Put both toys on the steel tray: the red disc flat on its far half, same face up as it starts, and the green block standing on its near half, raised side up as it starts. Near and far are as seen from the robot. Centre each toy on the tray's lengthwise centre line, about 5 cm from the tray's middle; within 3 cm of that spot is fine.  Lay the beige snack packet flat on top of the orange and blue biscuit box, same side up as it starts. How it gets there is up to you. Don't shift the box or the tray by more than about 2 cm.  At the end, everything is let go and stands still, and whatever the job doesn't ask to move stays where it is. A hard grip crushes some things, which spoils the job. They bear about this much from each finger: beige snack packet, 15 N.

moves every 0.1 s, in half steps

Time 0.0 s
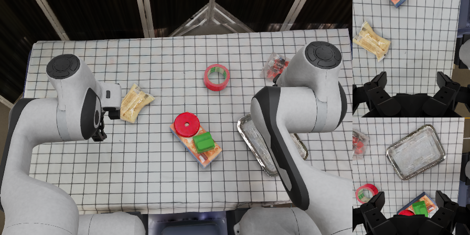C571 R567717334501600503499503400085e566636213 L439723327502600495503495400085e441634213

R484512499498490500500
R468524499498482502500
R444542497494464504500
R434552497492448506500
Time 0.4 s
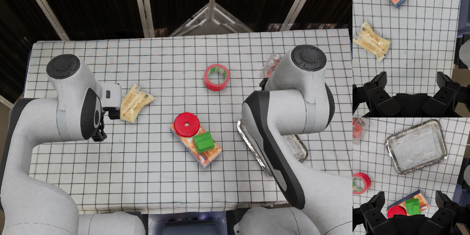C571 R558722333499600499521499402085e568635216 L439723327502600495503495400085e441634213

R432554497490440506500
R436552499492436508500
R442546499492434508500
R442546499490434508500
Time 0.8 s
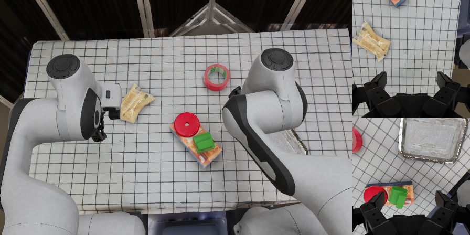C571 R545733331497600491565495424085e572631226 L439723327502600495503495400085e441634213

R444544499490434506500
R446544500490434506500
R448544500490434508500
R446548500490434508500
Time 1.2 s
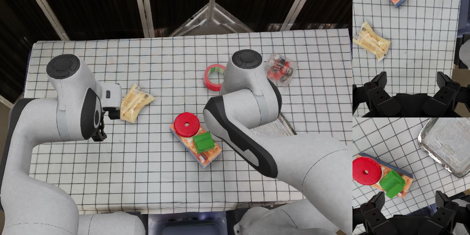C571 R534742330500598483594494467085e571628240 L439723327502600495503495400085e441634213

R446550502490438506500
R446552500490440506500
R452550500492446506500
R456550502492452506500
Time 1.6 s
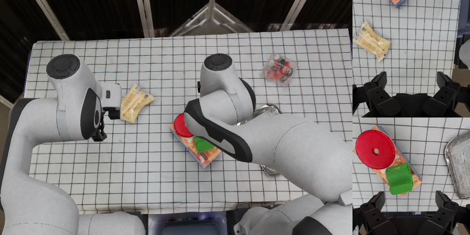C571 R523753330505597477599497510085e565627253 L439723327502600495503495400085e441634213

R464548500494462504500
R468546501496470502500
R480536501498480502500
R488528499498486502500
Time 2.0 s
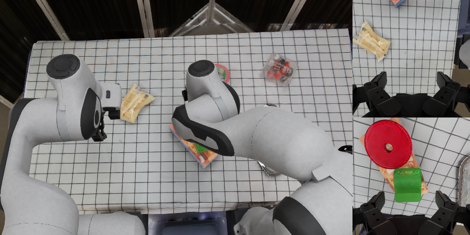C571 R518761329509597476596499529085e559628261 L439723327502600495503495400085e441634213

R496512502498494502500
R498504502
hold
hold
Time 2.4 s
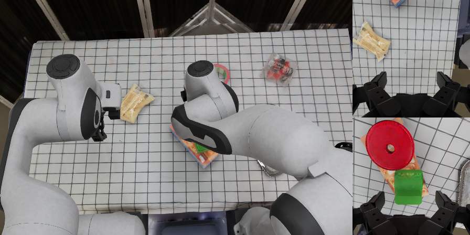C571 R517763330509597475595500532085e558628263 L439723327502600495503495400085e441634213

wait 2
R500514494
R501528486500504500500
R501548480
R501558478502504500500
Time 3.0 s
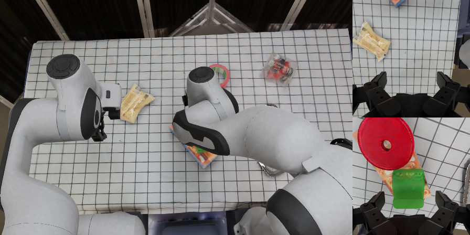C571 R518769327508596475596500530085e557629265 L439723327502600495503495400085e441634213

R501554484
R500546490
R498530494
R498522494
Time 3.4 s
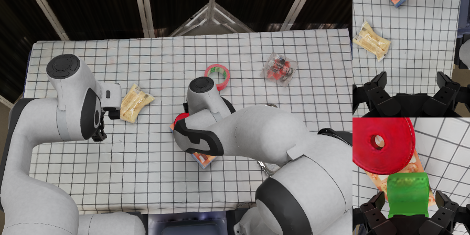C571 R518778324508596475596499529085e553630270 L439723327502600495503495400085e441634213

R498510496
R498504500
hold
hold
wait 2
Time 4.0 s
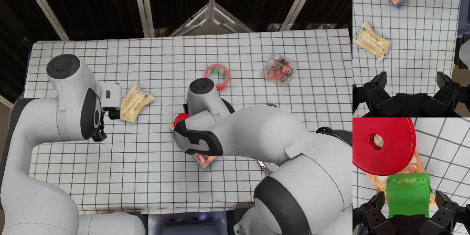C571 R518779324508597475596499529085e553631270 L439723327502600495503495400085e441634213

R498500500500500500460
R500500500500500500460
R500500500500500500460
R500500500500500500460
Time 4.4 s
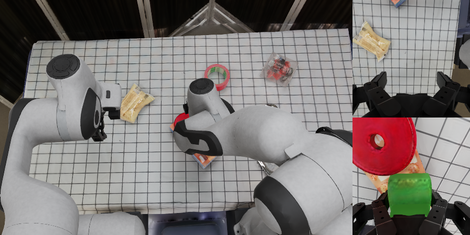C571 R518779324508597475596499529062e553631270 L439723327502600495503495400085e441634213

R500500500500500500460
R500500500500500500460
R500500500500500500460
R500484500500504500490
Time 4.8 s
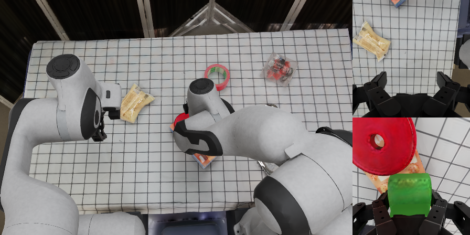C571 R518779324508597475596499528062e554630269 L439723327502600495503495400085e441634213

R500468500500508500490
R512438497500520500490
R526420495500530500490
R566428491500546500490
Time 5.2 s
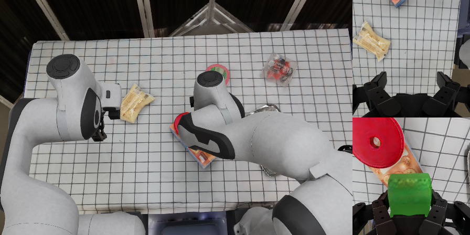C571 R521766324503597475600500510062e561628260 L439723327502600495503495400085e441634213

R597444486498558500490
R617472483498562500490
R613484485500562500490
R609498485500562498490
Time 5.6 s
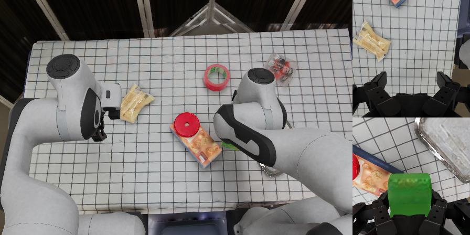C571 R544760322490596475593500463062e571627245 L439723327502600495503495400085e441634213

R611506487500564498490
R615514487502564500490
R619518487502564500490
R619530485500556498490
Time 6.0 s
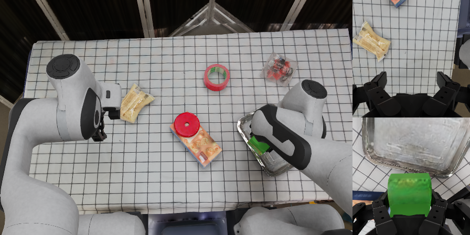C571 R568764319480596483564500423062e573628239 L439723327502600495503495400085e441634213

R617538487500546498490
R597554490500526498490
R580562492500508500490
R550568496
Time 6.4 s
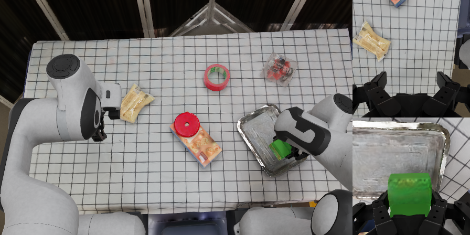C571 R588775317478597486550499414062e574628250 L439723327502600495503495400085e441634213

R534568502
R512560503
R502550502
R498534502
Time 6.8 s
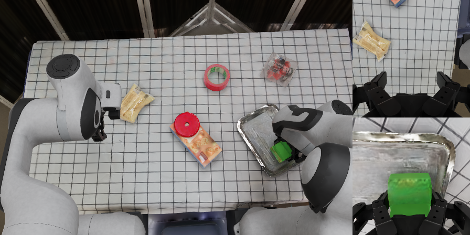C571 R590786317478596486551499414062e574629267 L439723327502600495503495400085e441634213

R500524502
R500510502
hold
hold
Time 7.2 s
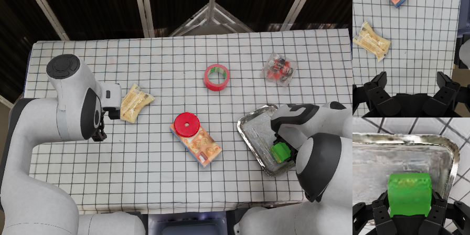C571 R591789317478596486551499414062e573630272 L439723327502600495503495400085e441634213

hold
R498498500500500500523 L500500500500500500460
R498498500500500500523 L500500500500500500460
R500498500500500500523 L500500500500500500463
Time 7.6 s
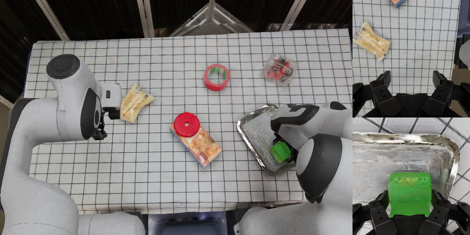C571 R590789317478597486551500414073e573630271 L439723327502600495503495400067e441634213

R500498500500500500516 L500500500500500500473
R500480498500500500507 L500500500500500500483
R500458500 L500500500500500500493
R490418504
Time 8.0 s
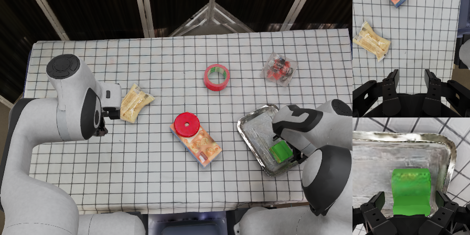C571 R590783318478597487551500414085e574629263 L439723327502600495503495400045e441634213

R480394505
R439394519498504500500 L518512505500500498500
R404412532498508500500 L534524510500500496500
R374448546498518500500 L567550521503498488500
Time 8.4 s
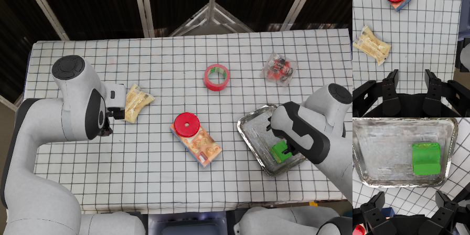C571 R575763323477596488546500411085e574628239 L444727328505600496503495400045e440633215

R367468552498530502500 L589566530505496482500
R367488552498536506500 L605578533505496476500
R367498554500540506500 L609580535505496474500
R371506552500536504500 L605580535505496474500
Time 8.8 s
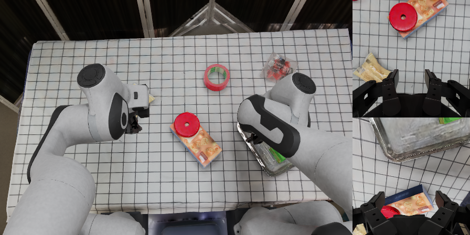C571 R547760333471596494521500402085e572627244 L465742335521598499505498400045e439629229

R376508548500530502500 L601582535505496476500
R392508545500522502500 L587576528505498484500
R408512540500514502500 L575570525502500492500
R431516531500506502500 L553556520
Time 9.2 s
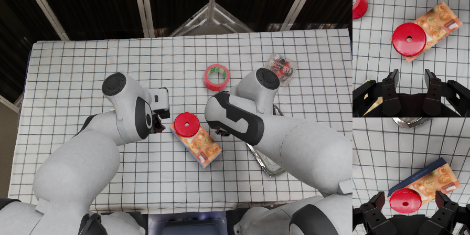C571 R528761340470595497507499400085e566627254 L481756339530595502506500400045e441627247

R443520525 L541552518
R467524517 L518540509
R486526509 L508532502
R498514504 L500514502
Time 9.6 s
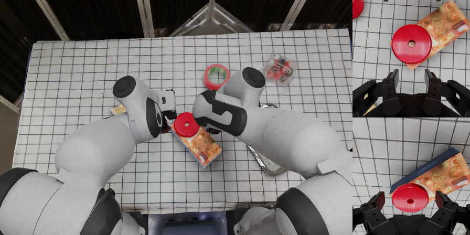C571 R520766343469595497507499400085e561628262 L486765341530595502506500400045e445628258

R500504502 L500504502
hold
hold
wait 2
R498512502500500500460 L504512500
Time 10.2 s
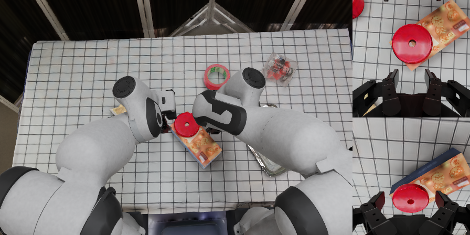C571 R520766344469595497507500400085e561628263 L486766342531595502506500400045e445628259

R496524502500500500460 L506524500
R494542502500500500464 L506542500
R494550504500500500473 L508548502
R494546504500500500483 L508544502
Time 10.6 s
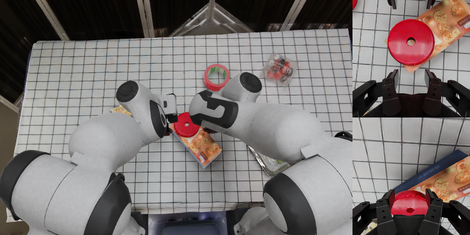C571 R519775343469595497507499400049e557630270 L487774341531595501506499400045e449630266

R494538504500500500492 L508536502
R494524504 L506524502
R496518502 L504518502
R492510502 L508510502
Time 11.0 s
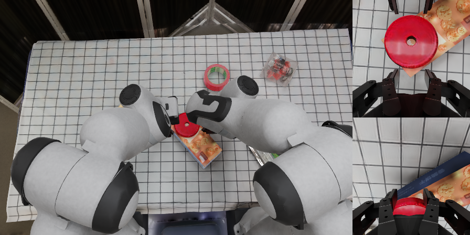C571 R518779344469595497507499400044e554632274 L488779341531595501506499400045e452631271

R488504501 L512504503
R484502501 L516500503
R486502501 L514500503
R488502499 L512504501
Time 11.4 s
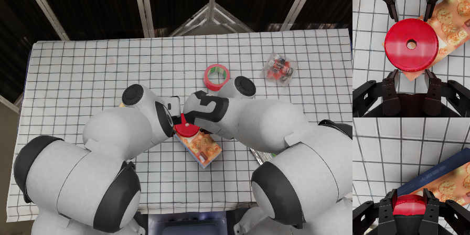C571 R516780344469595497507499400045e553632275 L490779341531595502506500400045e452632272

R482502499 L518502501
R482500499 L518500501
R482498499 L516498501
R482484499 L516484501
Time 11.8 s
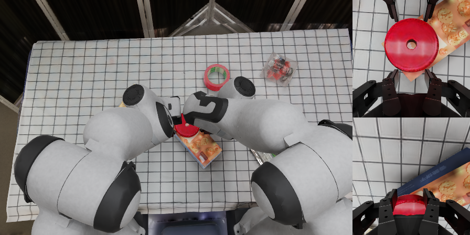C571 R516780344470595498507500400045e553632274 L490779342530595502506500400045e452631271

R482470499 L516470501
R482450497 L516452499
R484444495 L518444497
R484452495 L518452497
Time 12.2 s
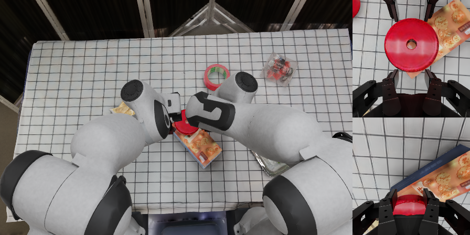C571 R516771344470595498507500400045e557629268 L490770342530595502506501400045e449629264

R482466495 L516466497
R482484495 L516484497
R482492497 L516492499
R482496497 L518496499
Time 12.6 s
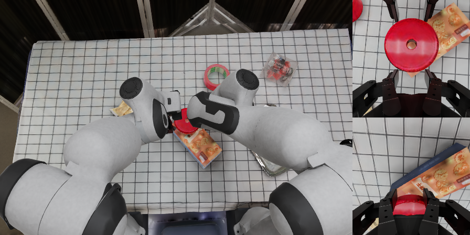C571 R516768344470595498507500400045e559629265 L490768342530595502506500400045e447628261

R482496497 L518496499
R482496497 L518496499
R482496497 L518496499
R482496497 L518496499
R482496497 L518496499
R496492498 L530492497
R508490496500498502500 L542490496500498498500
R532488497500494502500 L568488495500496498500
R546486496498494502500 L580490494500494498500
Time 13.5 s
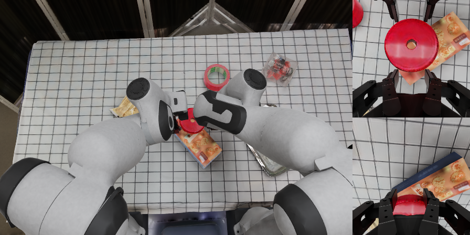C571 R521768344470595498508501400045e561628263 L495767341530595503508500400045e448628261

R568488497498490502500 L602492493498490498500
R580488500498486502500 L615494491498486498500
R592492498498484502500 L627494490500484500500
R598492499498482502500 L633496490502482500500
